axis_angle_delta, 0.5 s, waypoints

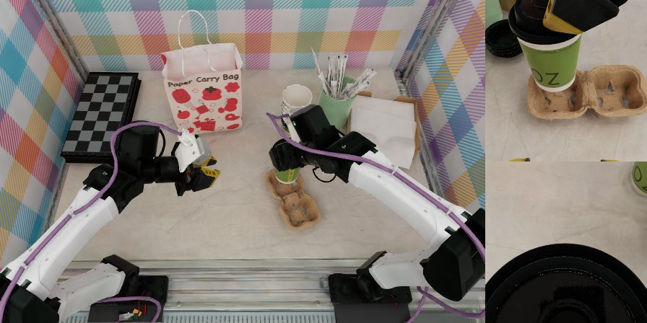R 299 -111 209, 56 26 -79, 42 -91 0, 72. L 222 76 255, 27 -85 -45, -95 -31 1, 29. Camera -171 2 949, 51 1 -86, 0 -100 -1

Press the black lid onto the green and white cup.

right position: -1.2 -0.2 -1.4; rotation: 0.33 -0.80 -0.50 3.4; gripper: 6.8
left position: 0.1 -0.1 -0.2; rotation: 0.25 0.81 0.52 0.5; gripper: 3.0
